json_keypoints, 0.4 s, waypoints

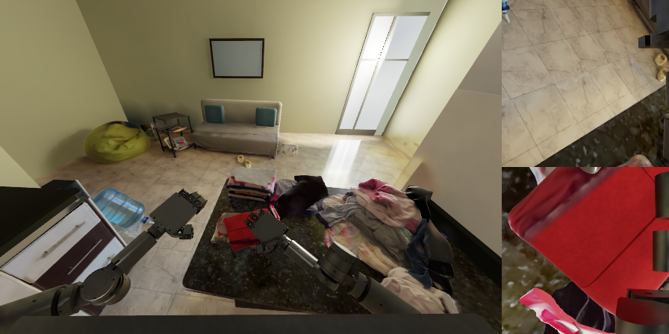R 455 -42 107, 36 -1 -93, -89 -30 -34, 28, tips -60 -71 133, -64 -104 128, -41 -123 128, -6 -90 63. L 455 228 211, 28 11 -95, 96 -9 27, 44, tips -58 83 128, -63 132 123, -41 159 128, -11 105 33. Base. Camera 50 1 718, 83 -1 -56, -1 -100 0
{"right": {"points": [412.3, -41.0, 219.4, 476.6, -34.8, 115.4, 433.7, -49.1, 99.2], "thumb": [-59.9, -71.4, 132.5], "index": [-63.9, -104.5, 128.3], "middle": [-40.5, -122.8, 128.2], "ring": [-5.6, -89.7, 63.4]}, "left": {"points": [421.2, 214.7, 325.1, 485.8, 224.8, 219.5, 424.4, 230.8, 202.0], "thumb": [-58.0, 83.1, 128.2], "index": [-63.1, 131.9, 123.1], "middle": [-41.1, 158.6, 128.3], "ring": [-11.0, 105.0, 32.9]}, "base": [0.0, 0.0, 0.000]}

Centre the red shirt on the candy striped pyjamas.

{"right": {"points": [408.4, -42.8, 215.6, 476.4, -34.7, 113.8, 431.1, -49.7, 95.3], "thumb": [-59.9, -71.5, 132.5], "index": [-63.9, -104.3, 128.2], "middle": [-40.5, -122.6, 128.1], "ring": [-5.5, -89.9, 63.9]}, "left": {"points": [421.4, 214.2, 325.1, 486.4, 224.9, 219.6, 423.8, 230.6, 201.8], "thumb": [-58.0, 83.3, 128.0], "index": [-62.9, 131.5, 122.9], "middle": [-40.9, 158.2, 128.2], "ring": [-11.2, 105.1, 32.2]}, "base": [0.1, 0.3, -0.001]}
